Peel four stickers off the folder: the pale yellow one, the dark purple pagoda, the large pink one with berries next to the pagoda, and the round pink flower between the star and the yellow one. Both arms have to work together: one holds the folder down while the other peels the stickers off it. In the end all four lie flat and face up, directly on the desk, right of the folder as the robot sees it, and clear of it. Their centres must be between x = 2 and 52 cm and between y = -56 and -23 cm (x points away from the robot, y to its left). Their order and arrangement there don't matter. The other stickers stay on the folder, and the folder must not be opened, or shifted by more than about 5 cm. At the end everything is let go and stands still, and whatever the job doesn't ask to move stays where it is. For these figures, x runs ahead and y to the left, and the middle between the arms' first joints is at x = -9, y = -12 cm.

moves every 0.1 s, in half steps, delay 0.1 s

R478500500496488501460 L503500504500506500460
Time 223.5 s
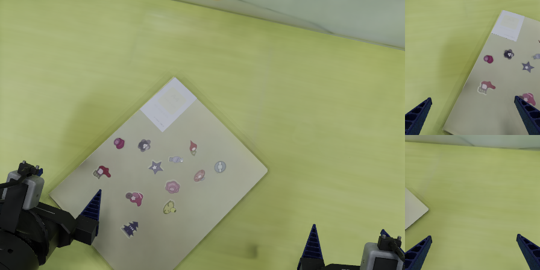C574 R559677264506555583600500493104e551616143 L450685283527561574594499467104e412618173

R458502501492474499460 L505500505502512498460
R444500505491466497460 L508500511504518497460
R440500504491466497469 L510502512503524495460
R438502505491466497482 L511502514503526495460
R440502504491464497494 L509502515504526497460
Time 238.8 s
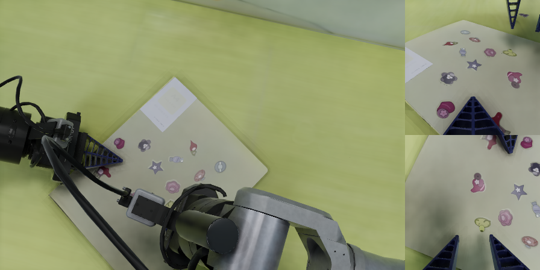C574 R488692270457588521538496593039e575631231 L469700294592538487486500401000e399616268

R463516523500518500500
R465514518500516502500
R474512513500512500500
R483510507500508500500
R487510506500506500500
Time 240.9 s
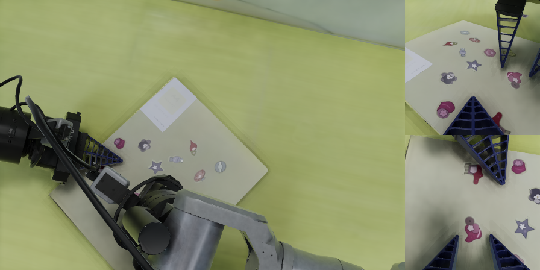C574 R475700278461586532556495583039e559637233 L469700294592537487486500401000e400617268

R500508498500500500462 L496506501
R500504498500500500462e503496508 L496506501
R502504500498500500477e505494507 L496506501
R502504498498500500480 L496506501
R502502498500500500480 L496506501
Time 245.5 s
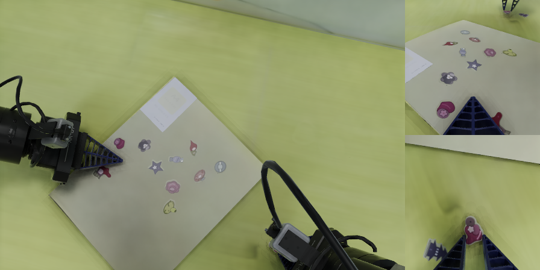C574 R538702256458586528556500583022e608605202 L469700294592538487486500401000e399616268

R501508496500500500517
R501502496500500500513
R499496496
R492470499
R484446503
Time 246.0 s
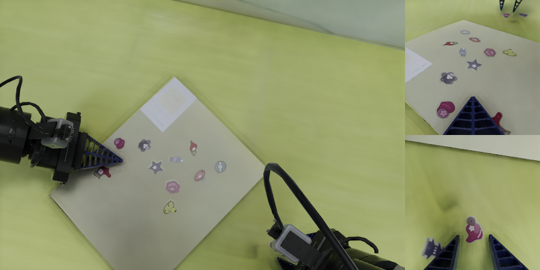C574 R538702256458586528556500583037e608605201 L469700294592538487486500401000e399616268

R487462506
R494488503
hold
hold
R481494509498502498500
R463490521497504496500
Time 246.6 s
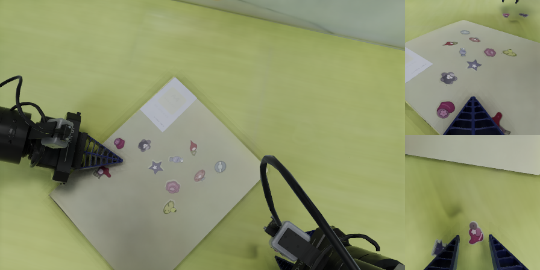C574 R536696257459587528557500582037e609604203 L469700294592538487486500401000e399616268

R443484532500504498500
R439486535499504496500
R441486534499502496500
R441490534499502496500
R441496534499504496500
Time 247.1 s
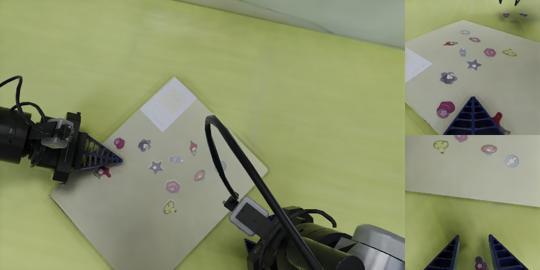C574 R522693264463589528560500580037e600616213 L469700294592538487486500401000e399616268

R437496535499504496500
R465500520
R465502522499502496500e456528528
R452506528497506494500
R433500538497506496500
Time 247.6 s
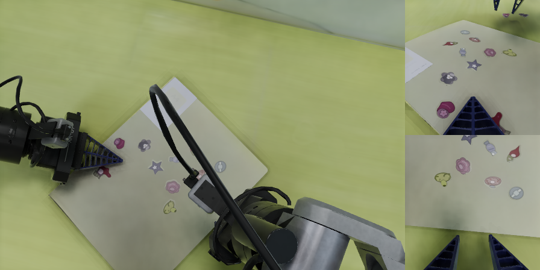C574 R510693271467590528563499578037e588626224 L469700294592538487486500401000e399616268

R468502524
R469508521499502496500
R463514523
R457510522500502498500
R473510519497504496500
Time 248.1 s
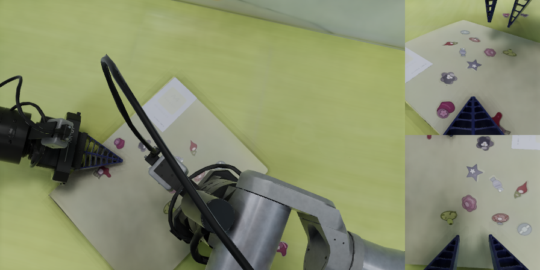C574 R498694278470591528565498576037e574630233 L469700294592538487486500401000e399616268

R478508514
R486512511500502498500
R487514508
R487512506500502498500
R489510506
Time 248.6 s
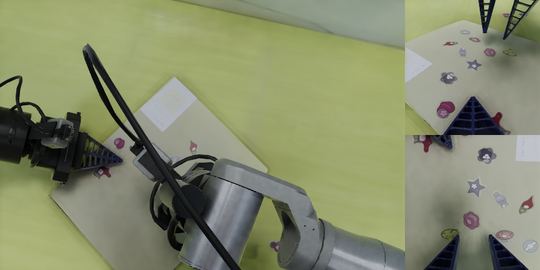C574 R493696281472592528566498575037e568631237 L469700294592538487486500401000e399616268

R492510503
R492510503
R491508506498500498500
R491508506
R496506503
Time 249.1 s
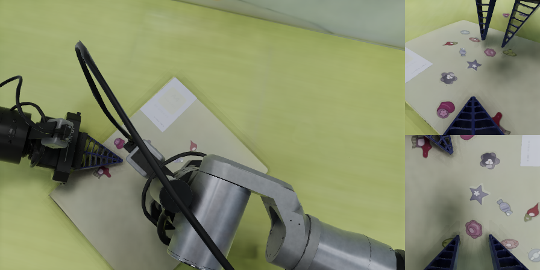C574 R490698282473592527567498574037e565632238 L469700294592538487486500401000e400616268

hold
hold
hold
R498510500 L498504500
R498520502 L496506501
R500520500 L496506501
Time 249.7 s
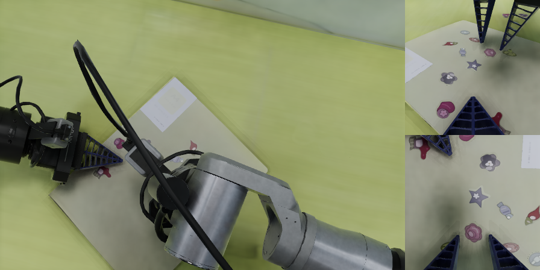C574 R490699283473592527567498574037e564632238 L469700294592537487486500401000e400616268

R502514498 L496506501
R499506496500500500463 L496506501
R499504496500500500463 L496506501
R500502498500500500478 L496506501
R500502498500500500479 L496506501
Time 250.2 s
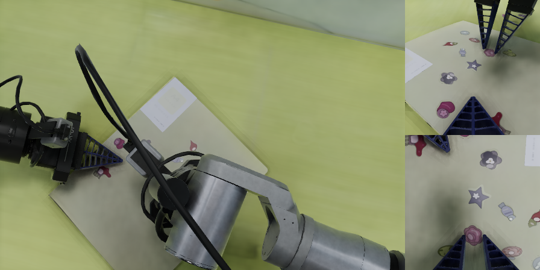C574 R490701283473592527567497574023e564632238 L469700294592537486485500401000e400617268

R500502498500500500479 L496506501
R500496498 L496506501
R500488498 L496506501
R502484498 L496504501
R502482500 L498504500
R502486500
R500486500 L498502500
R502486500e506488513
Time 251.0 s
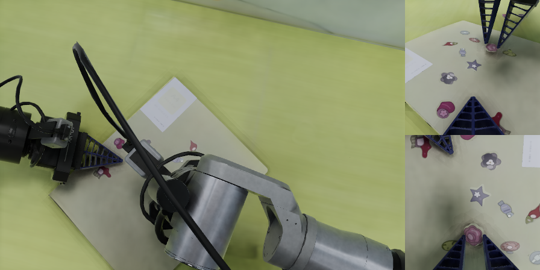C574 R490698282473593527567497575023e564632238 L469700294592537487485500401000e400617268

R502486502e506488513 L500500500
R500488502
R500494500
hold
hold
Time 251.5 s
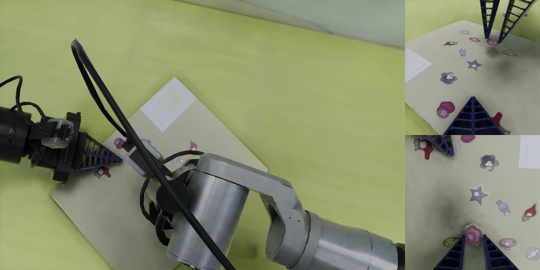C574 R491696282473593527567497575023e566630239 L469700294592538487486500401000e400616268

hold
R522492500
R544488499
R562492497
R566494495
R564496495498500500490
R562498495
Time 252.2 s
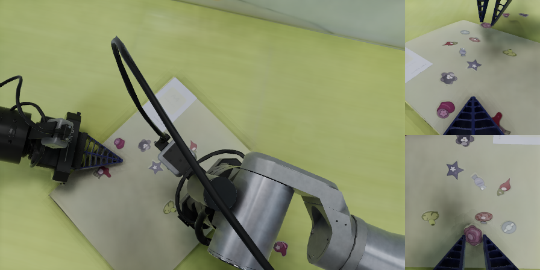C574 R504694282474593527567497574023e577627236 L469700294592538487486500401000e400616268

R567502499
R564504497498502502490
R564506495e544488458
R568508496e541486456
R564510495
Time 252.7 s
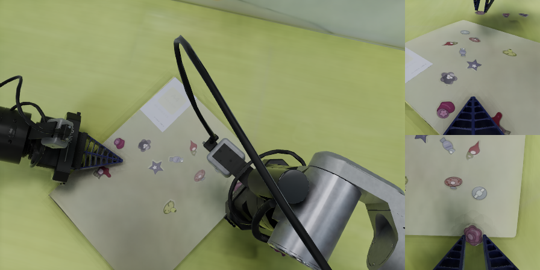C574 R520695282473593526567498574023e589623228 L469700294592538487486500401000e400616268

R564512497
R566518495
R566520497498500500490
R558528496
R551534499
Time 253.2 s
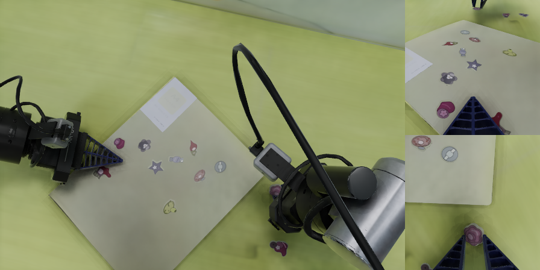C574 R538699281472592526566499575023e598617220 L469700294592538487486500401000e400616268

R534526494
R518518497
R508516499
R506512497498502500516
R501508496498500500516
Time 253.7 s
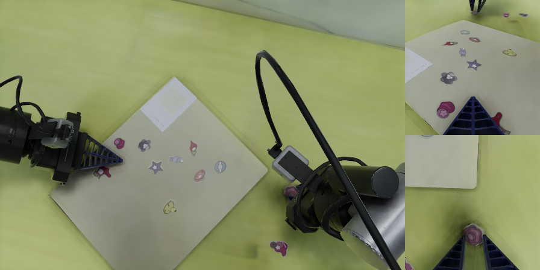C574 R544703281472593526567499574024e600616217 L469700294592538487486500401000e400616268

R499500496498500500512
R498496498
R490468500
R484442501
R487460504
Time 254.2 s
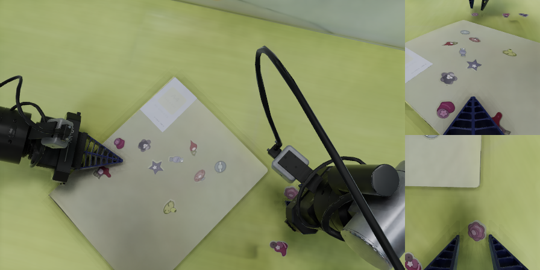C574 R543700280472593524567501574037e600615217 L469700294592538487486500401000e400616268

R494488503e499504494
Re499508492
hold
hold
hold
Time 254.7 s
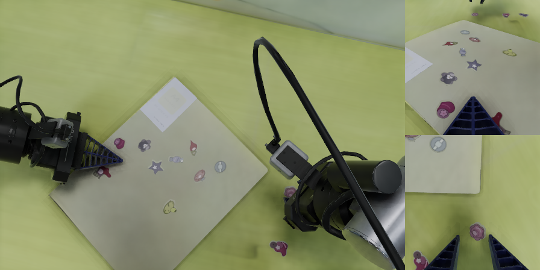C574 R542696281472593525567500574037e600615218 L469700294592538487486500401000e400616268

R479496495500506502500
R456492493500512502500
R435490489500516502500
R429490488500518500500
R431490487498516500500
R433492489498516502500
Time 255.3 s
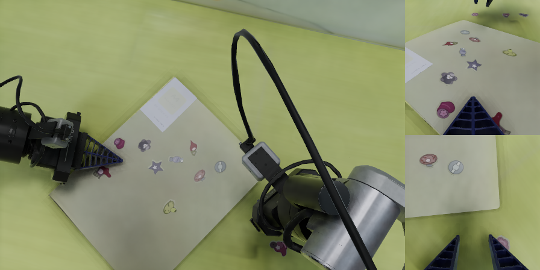C574 R529695279476593528577500564037e593622220 L469700294592538487486500401000e400616268

R432494491500518502500
R427494488500518502500
R454496494500510500500
R456500493500510500500
R444502493500518500500
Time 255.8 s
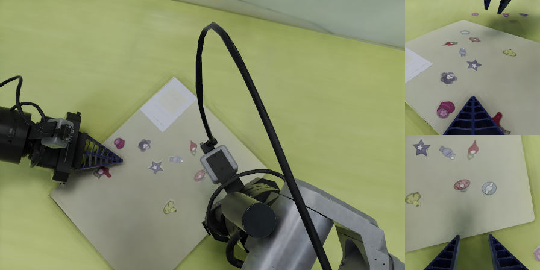C574 R514693276479593532585501552037e581631224 L469700294592538487486500401000e400616268

R427502488498518502500
R460502493500510500500
R462508494500510500500
R456512493498516498500
R451512488498512500500
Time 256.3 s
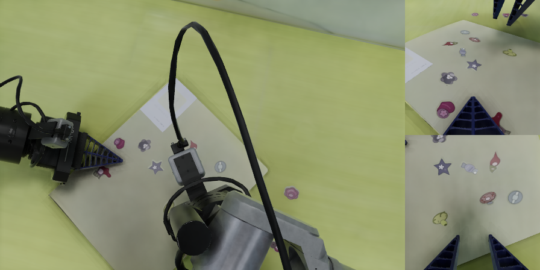C574 R500694275483592535592502540037e568637227 L469700294592538487486500401000e400616268

R466510494500510500500
R479510494498508498500
R483512495498506498500e487494518
R485514496500506500500e494492521
R488512500502504500500
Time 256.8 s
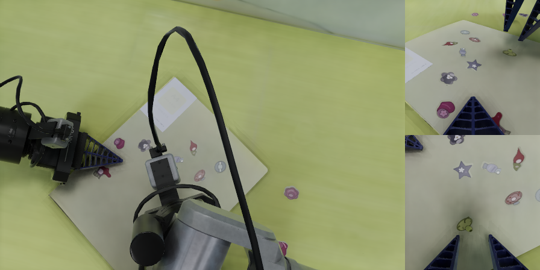C574 R492696273486593535595503532037e559639229 L469700294592538487486500401000e400616268

R492510499
R490508500498504500500
R492508499e495492517
R492508499500504500500e497490521
R494508503502504498500
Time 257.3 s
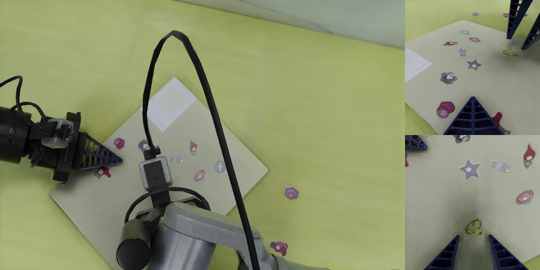C574 R489698272486593535596503529037e557638231 L469700294592538487486500401000e400616268

R498506500
hold
hold
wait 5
R500510502 L498504500
R500518502 L496506501
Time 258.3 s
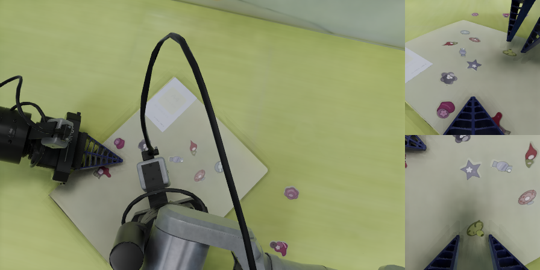C574 R489699273488593536596502527037e556638232 L469700294592538487486500401000e400616268

R500518500 L496506501
R501514496 L496506501
R502508498500500500463e508494511 L496506501
R500502498500500500463e506492511 L496506501
R504502499500498500478 L496506501
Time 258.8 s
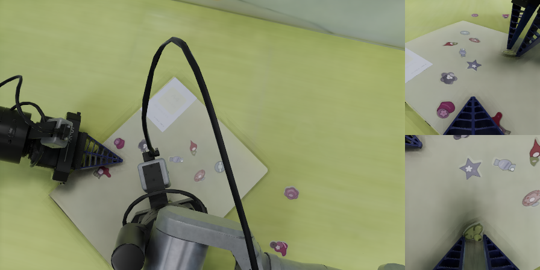C574 R488702273487592536596502527023e557637232 L469700294592537487485500401000e400617268

R502504498498500500478 L496506501
R502502498498500498478 L496506501
R502496498 L496506501
R502488498 L496506501
R500482498 L498504500
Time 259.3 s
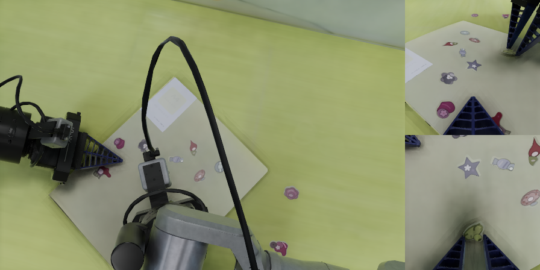C574 R489702273488593535596502527023e557637233 L469700294592537486485500401000e400617268

R496480501 L498504500
R496482501e507486519 L498502500
R496484501e508484523
R494484503
R494486499 L500500500
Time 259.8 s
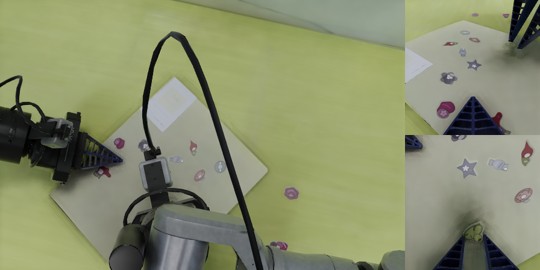C574 R490699272489593535596501527023e558635236 L469700294592537487486500401000e400617268

R494486499
R494490501e506490513
R494494501e506490513
R496496501
R494496499
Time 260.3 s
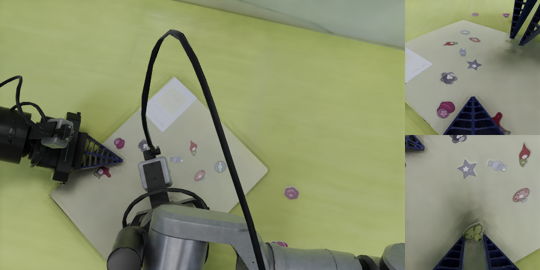C574 R490697272489593535596501527023e558634238 L469700294592538487486500401000e400616268

R494494501
R496496501
R496498501
hold
hold
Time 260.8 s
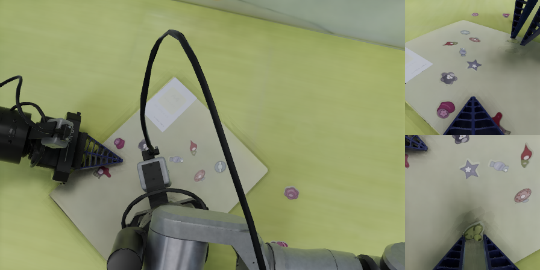C574 R489697272488593535596502527023e560633238 L469700294592538487486500401000e400616268

R522494498
R544490497
R562492497
R568494492
R564494493
R562498493
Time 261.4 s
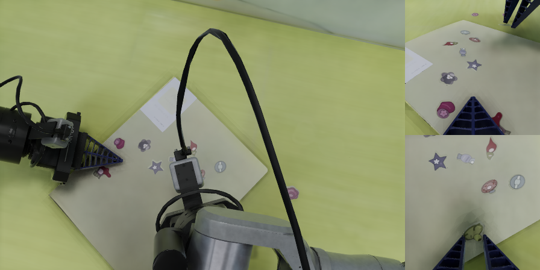C574 R502695271488593536596502527023e571631235 L469700294592538487486500401000e400616268

R568500494
R566502493
R564504493502500498490
R568508492
R564508493
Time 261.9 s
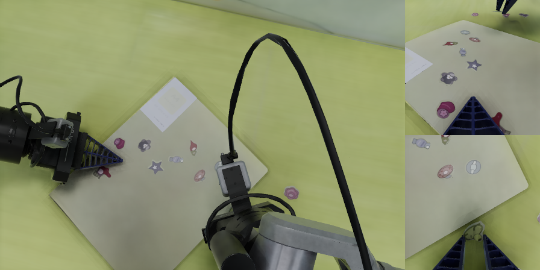C574 R519695270489592536596501528023e587625228 L469700294592538487486500401000e400616268

R564512493
R566518493
R566518493
R558526492
R552532495
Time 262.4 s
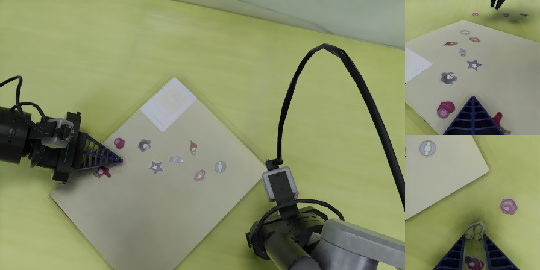C574 R535699269488592537596501528023e598617219 L469700294592538487486500401000e400616268

R536526496
R518518497e500506486
R510516496e496510489
R506512497500502498515
R504506499500500498515
